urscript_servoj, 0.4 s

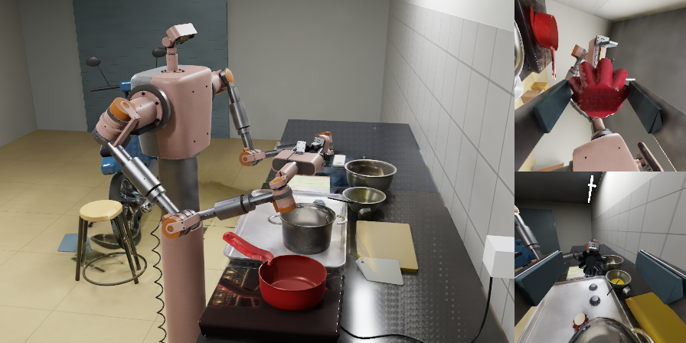R joints 139 -84 -98 -63 100 82 -68, 542 -70 348, 5 100 4, 100 -5 0, 78. L joints -114 -102 90 -82 -93 84 -24, 524 53 295, 0 -96 28, 16 27 95, 63. Camera 944 -1677 874, -32 88 -34, 94 34 0
servoj([2.4334, -1.4581, -1.7127, -1.1053, 1.7538, 1.4325, -1.1873]) # right
rq_move(0) # right
servoj([-1.9812, -1.7839, 1.5702, -1.4348, -1.6279, 1.4642, -0.4242]) # left
rq_move(48) # left

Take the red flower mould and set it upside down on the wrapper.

servoj([2.4449, -1.4440, -1.7048, -1.1027, 1.7630, 1.4478, -1.1802]) # right
rq_move(1) # right
rq_move(56) # left
